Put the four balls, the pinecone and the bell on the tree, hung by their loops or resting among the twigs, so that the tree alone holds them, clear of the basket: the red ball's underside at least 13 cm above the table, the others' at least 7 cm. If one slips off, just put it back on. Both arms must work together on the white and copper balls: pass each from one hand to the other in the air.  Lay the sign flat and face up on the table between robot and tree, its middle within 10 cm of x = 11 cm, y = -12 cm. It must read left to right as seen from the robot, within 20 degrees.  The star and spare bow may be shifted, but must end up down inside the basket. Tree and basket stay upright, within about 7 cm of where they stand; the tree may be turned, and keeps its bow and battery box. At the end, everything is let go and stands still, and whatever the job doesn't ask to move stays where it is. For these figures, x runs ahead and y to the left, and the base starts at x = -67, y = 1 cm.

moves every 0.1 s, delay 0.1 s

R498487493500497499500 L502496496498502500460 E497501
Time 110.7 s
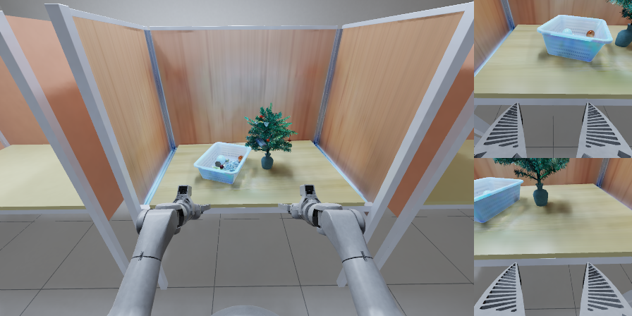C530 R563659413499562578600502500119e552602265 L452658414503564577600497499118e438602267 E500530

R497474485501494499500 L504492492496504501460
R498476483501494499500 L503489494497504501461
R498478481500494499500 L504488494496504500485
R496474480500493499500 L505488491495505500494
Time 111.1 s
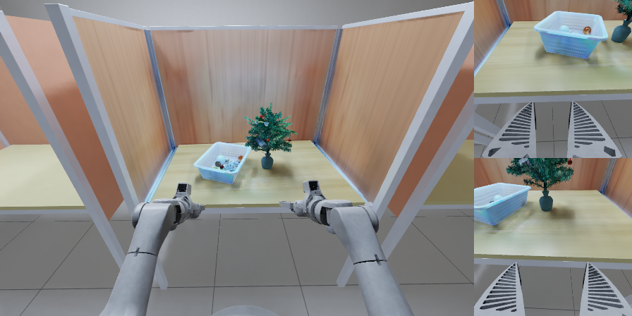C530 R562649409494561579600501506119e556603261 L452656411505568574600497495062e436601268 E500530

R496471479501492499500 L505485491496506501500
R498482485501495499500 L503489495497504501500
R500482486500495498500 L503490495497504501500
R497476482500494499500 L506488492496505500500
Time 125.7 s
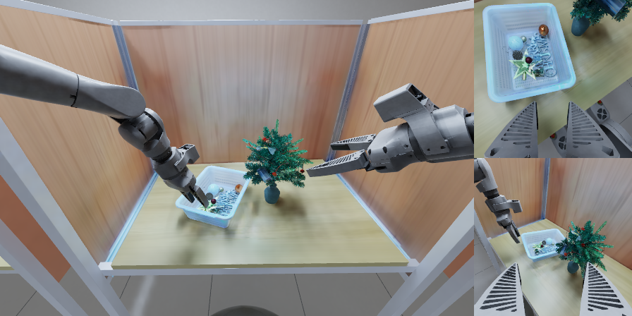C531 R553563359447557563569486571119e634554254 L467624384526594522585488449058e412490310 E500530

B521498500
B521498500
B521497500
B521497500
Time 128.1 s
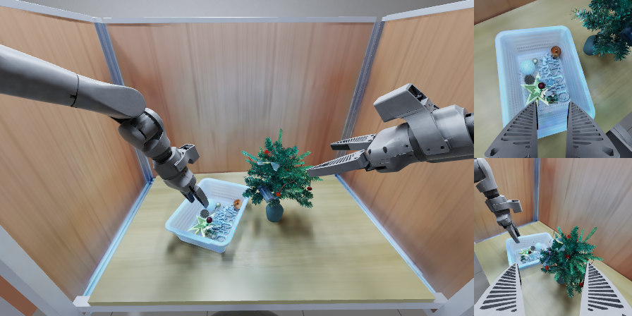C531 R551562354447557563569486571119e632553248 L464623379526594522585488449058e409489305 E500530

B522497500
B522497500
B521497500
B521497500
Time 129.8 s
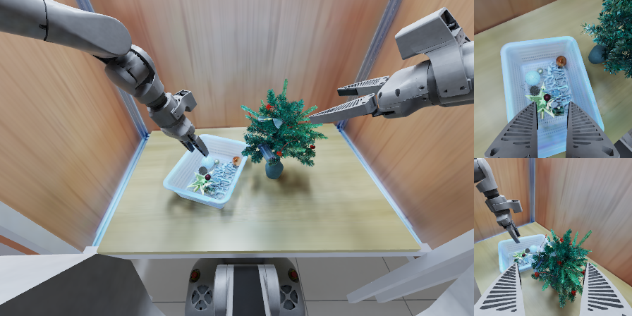C545 R551559354448557563569486571119e632550248 L464620379526594522585488449058e410485305 E500544

hold
L501504498500506503493
L501508496500513505493
L502511493500517505500
L503512492501517506500
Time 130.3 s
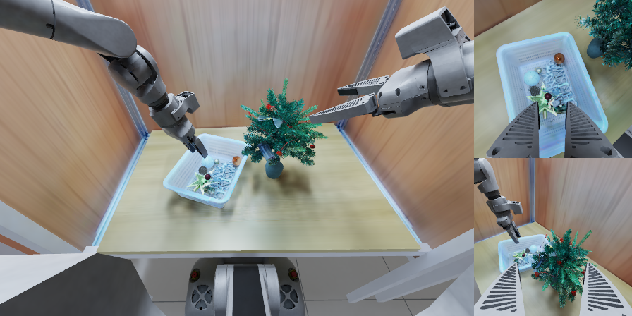C545 R551559354448557563569486571119e632550248 L464622378525595520579493439052e412485306 E500544

L504512491501518506500
L505513490500519506500
L504513490500518506500
L504513491500518506500
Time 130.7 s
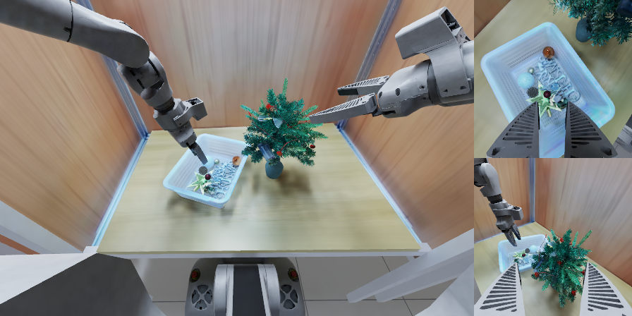C545 R551559354448557563569486571119e632550248 L465626376521596516561500421052e417485309 E500544

L504513491500518506500
L504513490500518506500
L504513490500518506500
L504513490500518506500
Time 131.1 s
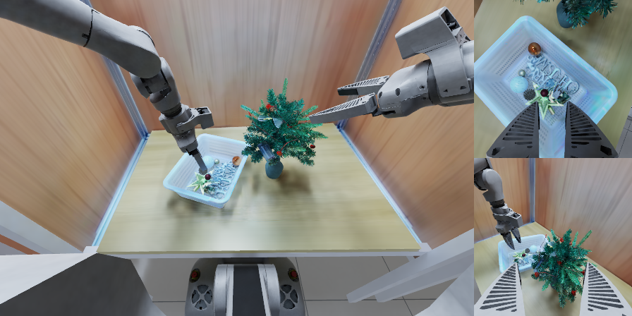C545 R551559354448557563569486571119e632550248 L466630373516598513539506408052e423485312 E500544

L505513490500518506500
L505513490500519506500
L504513491501519506500
L504513490501518506500
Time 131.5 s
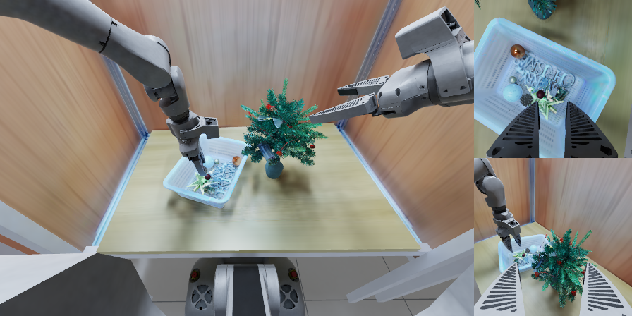C545 R551559354448557563569486571119e632550248 L467635371510599511513510401052e429485314 E500544

L504513489500518506500
L504512490500517505500
L503508493499511503500
L502507493499509503500
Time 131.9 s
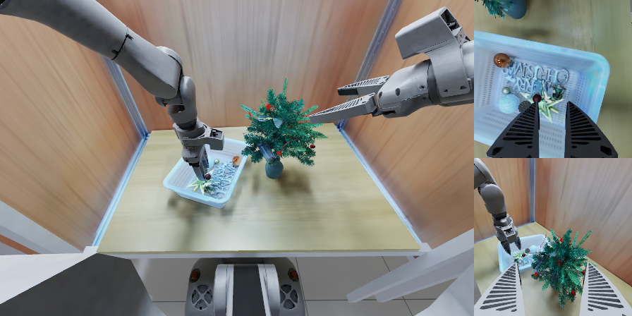C545 R551559354448557563569486571119e632550248 L468639368505599511489511401052e434486316 E500544

L501508495500510504500
L502508495500510503500
L502506494500508502500
L501506494500507503500
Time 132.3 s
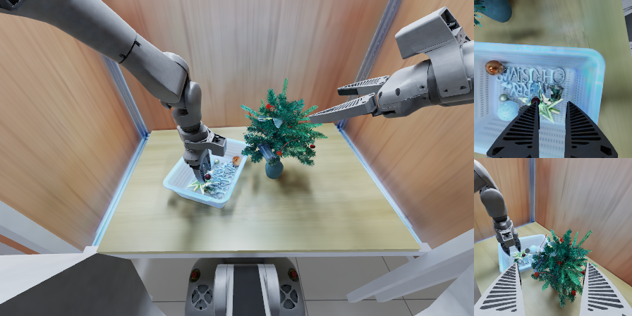C545 R551559354448557563569486571119e632550248 L469641367502599511476511404052e438486317 E500544

L501506495500507503500
L501506495500508503500
L501505496499505502500
L501503496
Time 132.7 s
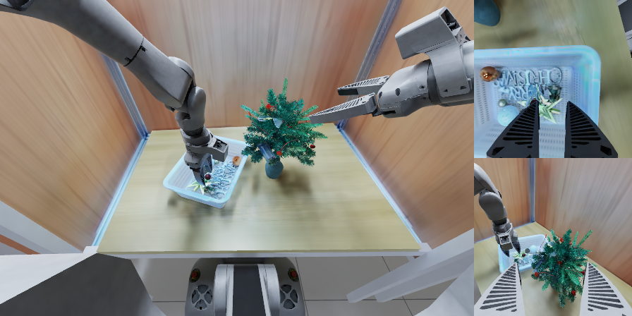C545 R551559354448557563569486571119e632550248 L469642366500599511467510406052e440486317 E500544

L500502499
hold
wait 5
L499515501
L498529502500501499500
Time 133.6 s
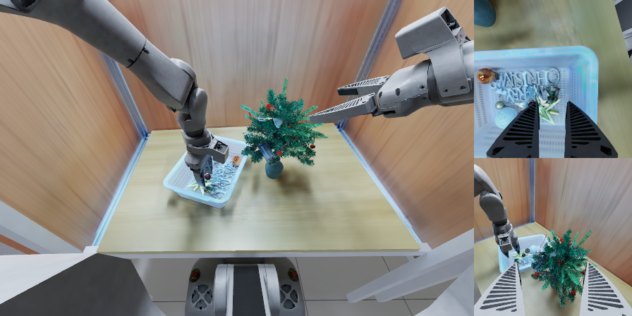C545 R551559354448557563569486571119e632550248 L469644365499599510466509406052e441488318 E500544

L498529500
L499525499
L500522501
L499520501
